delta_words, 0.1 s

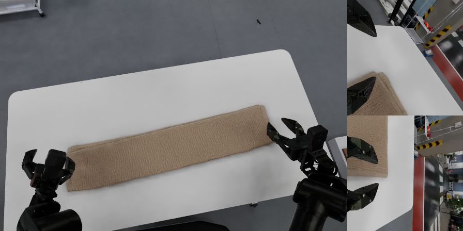R 372 927 334, -27 49 83, 95 4 30, 51. L -422 922 222, -27 63 73, 85 50 -13, 95. Camera 999, 0 93 36, 100 0 0

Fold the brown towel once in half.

R left 1 down 12 near 2 tipaway 2 cw 1 close 2
